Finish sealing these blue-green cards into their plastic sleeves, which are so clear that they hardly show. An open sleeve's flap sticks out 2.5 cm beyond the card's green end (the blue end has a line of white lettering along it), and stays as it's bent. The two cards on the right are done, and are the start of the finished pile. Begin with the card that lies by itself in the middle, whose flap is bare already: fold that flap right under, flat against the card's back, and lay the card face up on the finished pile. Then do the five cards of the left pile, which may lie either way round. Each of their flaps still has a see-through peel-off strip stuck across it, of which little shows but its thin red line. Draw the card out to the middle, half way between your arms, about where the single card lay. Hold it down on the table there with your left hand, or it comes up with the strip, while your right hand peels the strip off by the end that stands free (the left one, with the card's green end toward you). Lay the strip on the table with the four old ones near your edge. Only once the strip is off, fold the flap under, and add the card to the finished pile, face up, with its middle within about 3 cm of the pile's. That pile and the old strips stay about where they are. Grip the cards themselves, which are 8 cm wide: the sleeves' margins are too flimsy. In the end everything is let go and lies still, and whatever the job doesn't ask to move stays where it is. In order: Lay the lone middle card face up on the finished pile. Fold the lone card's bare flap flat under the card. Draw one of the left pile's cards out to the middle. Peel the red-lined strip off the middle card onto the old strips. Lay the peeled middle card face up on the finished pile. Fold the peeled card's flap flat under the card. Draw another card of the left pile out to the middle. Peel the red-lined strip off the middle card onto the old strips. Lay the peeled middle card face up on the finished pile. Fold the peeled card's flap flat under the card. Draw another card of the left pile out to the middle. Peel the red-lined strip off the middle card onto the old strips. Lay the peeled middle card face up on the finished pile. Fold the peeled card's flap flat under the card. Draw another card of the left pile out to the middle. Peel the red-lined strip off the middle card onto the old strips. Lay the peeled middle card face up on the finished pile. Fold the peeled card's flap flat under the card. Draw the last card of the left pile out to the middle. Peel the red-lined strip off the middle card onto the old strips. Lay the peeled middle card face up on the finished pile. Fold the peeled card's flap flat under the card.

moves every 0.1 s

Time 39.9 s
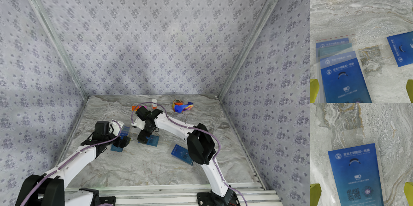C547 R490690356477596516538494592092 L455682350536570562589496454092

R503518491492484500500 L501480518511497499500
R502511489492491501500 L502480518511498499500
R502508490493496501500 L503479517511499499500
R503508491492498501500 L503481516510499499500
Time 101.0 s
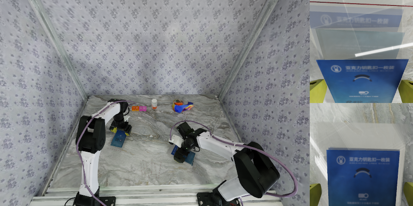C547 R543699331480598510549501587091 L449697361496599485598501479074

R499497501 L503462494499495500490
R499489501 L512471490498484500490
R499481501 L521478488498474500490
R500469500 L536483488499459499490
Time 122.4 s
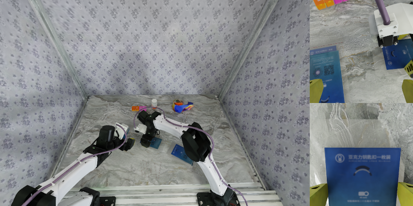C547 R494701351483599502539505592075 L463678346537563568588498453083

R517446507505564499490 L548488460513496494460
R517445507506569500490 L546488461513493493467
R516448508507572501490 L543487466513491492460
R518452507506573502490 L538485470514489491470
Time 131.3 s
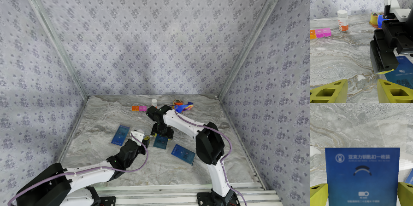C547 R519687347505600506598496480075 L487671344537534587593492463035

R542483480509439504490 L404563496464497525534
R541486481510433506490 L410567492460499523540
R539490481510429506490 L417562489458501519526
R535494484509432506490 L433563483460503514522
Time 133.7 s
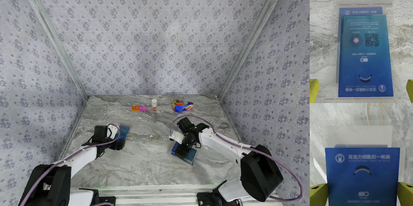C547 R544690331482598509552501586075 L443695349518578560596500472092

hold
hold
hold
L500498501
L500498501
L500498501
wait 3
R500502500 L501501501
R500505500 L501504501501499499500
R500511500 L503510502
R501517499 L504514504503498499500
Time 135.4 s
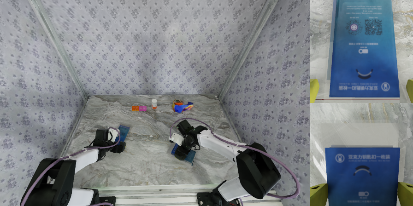C547 R544695331482598509552501586075 L443701347518578559596498474092

R501509499 L503500508504499500500
R501508498 L502501507503499501500
R501507498 L502500506
R501506497 L502500505
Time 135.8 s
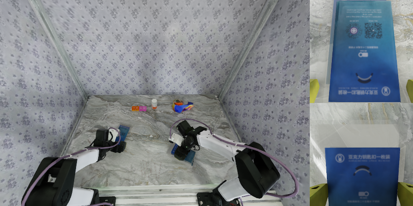C547 R544697331482598510552501586075 L444702348518577561596498474092

R502505497 L502500504
R502505496 L501500504
R502504497 L500500504
R502504496 L499501503
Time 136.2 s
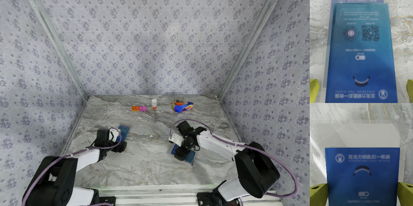C547 R544697331482598510552501586075 L445702348518577562596498473092

R501503497 L499500502
R501502498
hold
hold
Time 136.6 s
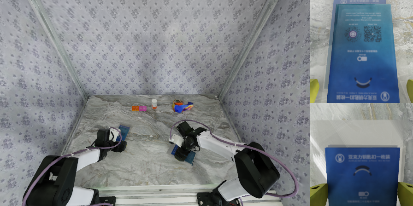C547 R544698330482598509552501586075 L444702349517576562597499474092

hold
hold
R500500500500500500517 L500500500500500499484
R500500500500500500517 L500500500500500499484
R500499500500500500512 L500500500500500500490
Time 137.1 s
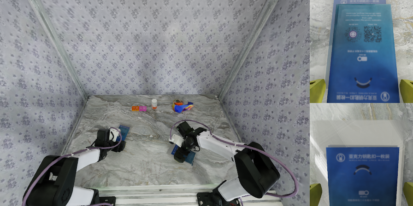C547 R544698330482598509552501586090 L444702349517576562597499474077

hold
hold
hold
L500500500500501500488
L500500500500501500488
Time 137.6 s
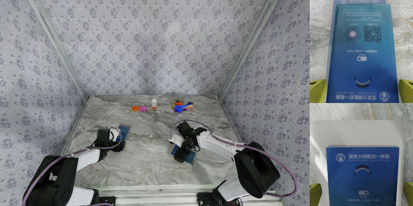C547 R544698330482598509552501586090 L444702349517576562597499474074

L500500500500500500491
L499500500500500500491
L499500500500500500491
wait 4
L500495500
L500491500
L500479500501500500490
L501467500502500499490
R499498501 L503460502504503499490
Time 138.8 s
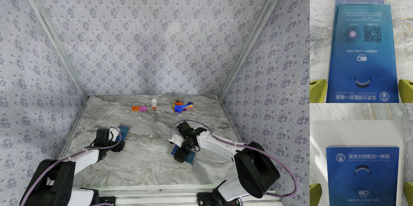C547 R544698330482598509552501586090 L444698348517576563597499474074

R499496501 L505459504505505498490
R499488501 L516472503502516499490
R499479501 L525482501500527499490
R499466501501501500500 L540488503498543500490
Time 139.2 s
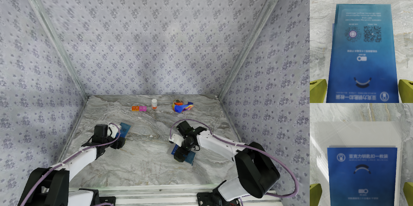C547 R544697330482598509552501586090 L447690350523573564594500466074

R499456501 L551493504497555501490
R495458499502509502500 L560496503497565502490
R492466497502517503500 L565496498497570501490
R485480497504531506500 L568496493497573501490
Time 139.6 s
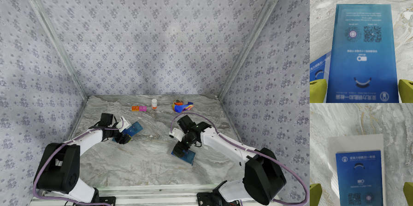C547 R541685332479597514559501581090 L463690358551577538558502418074

R477487500507542508500 L568496488496573500490
R470491507512554509500 L558502481495565500490
R467495514517564509500 L548507476494557499490
R465498520522568507500 L532516470492542499490
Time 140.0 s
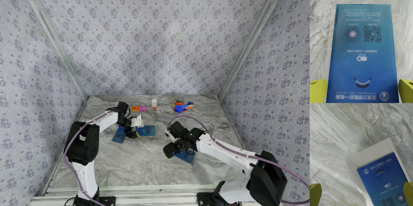C547 R532683329481595526584501555090 L479691363561579508506505400074

R465501525524570506500 L520521471492530498490
R464507529524563504473 L510522472492518498490
R462506533525556504473 L506519479493511497490
R471511528521541503460 L506513484494507496490
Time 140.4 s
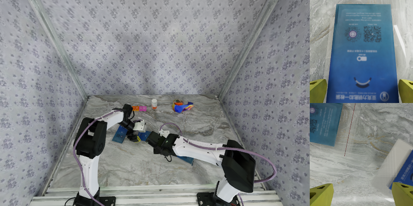C547 R517689334503589546600497498058 L483699359559581492483503402074

R480516522517529502471 L506512485494505496490
R493515515513518500476 L506511485493504496490
R496511512511510500490 L506511485493503496490
R495503511510506500500 L505511485493503497490
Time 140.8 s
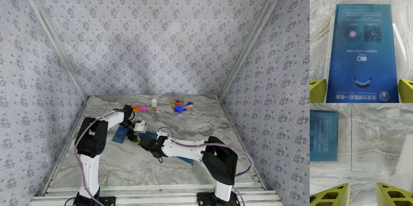C547 R515695336512586550598498480028 L484701359560579492482504402074

R496499510509503500500 L504510485493503498490
R497499507507502499500 L503509485493503499490
R498500506507501498500 L503509485493503499490
R499500506506501498500 L502508484493503499490
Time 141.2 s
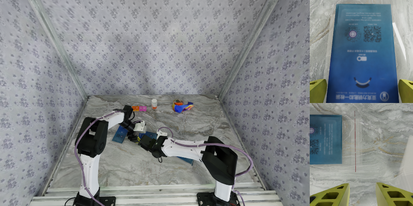C547 R514695337511585552598500479028 L484701359561579492481504402074

R499500506506501497500 L502508484493503499490
R500500505505501497500 L502508485493502500490
R500500504504501498500 L501506486494502500490
R500497503503501499500 L500505488495502501490
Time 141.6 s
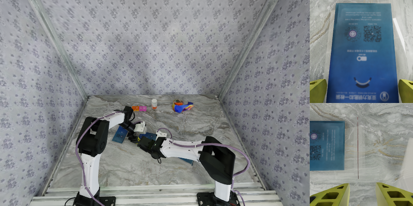C547 R514695337514583555598499478028 L485702358563577489480502402074

R499497503 L499503490496501502490
R499498501 L499503491496500502490
R498498501 L498503491496500502490
L498503492496500502490
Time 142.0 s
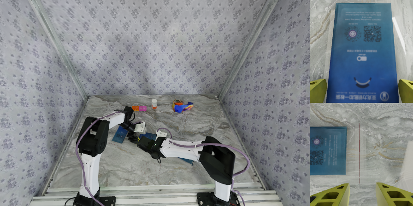C547 R514695338514582556597499477028 L485702358562577489479502402074

L498503492496500502490
L498503493496500502490
R501501498 L498502494497500501490
R501501499 L498502499
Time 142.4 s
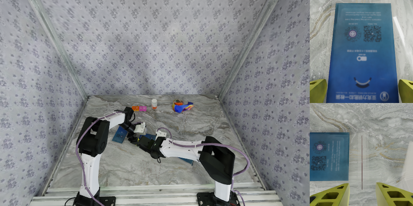C547 R513694338514582556597500477028 L485702356562577486478500402074

L498502499
L498502500
L498502500
L498502500
L499502500
L499502500
L499501500
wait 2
R500503499
R500506498
R500513498500501500500
R501520497
R501523496
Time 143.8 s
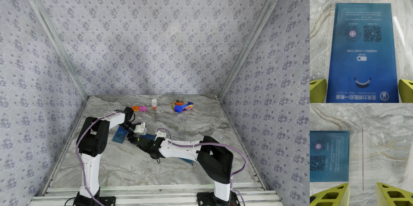C547 R513697338514582556597499477028 L485702356562577486478500402074

R502522496
R502518497
R502515498
R502512498
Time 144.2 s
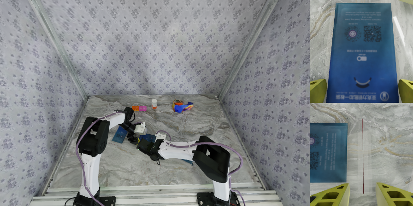C547 R513701338514582556597499477028 L485702356562577486478500402074

R503510498
R503508498
R504507497
R505507497
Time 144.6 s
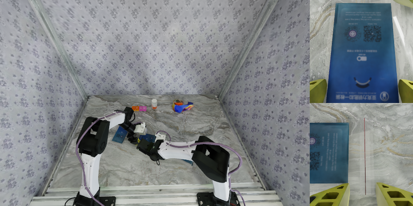C547 R513702338514582556597500477028 L485702356562577486478500402074

R505507497
R504506497
R502504498
R503504498
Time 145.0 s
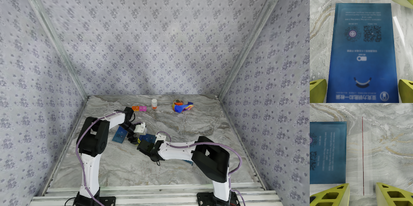C547 R513702338514581557597500476028 L485702356562577486478500402074

R503504497
R503504497
R502503497
R502503497
R502503497
R502503497
R502503497
R502503497
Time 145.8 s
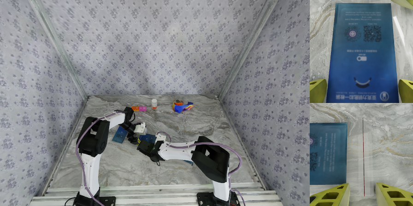C547 R513702338514581558597501476028 L485702356562577486478500402074

R502503497498501500472
R502503497498501500472
R501503498498500500490
R501502499498500500492
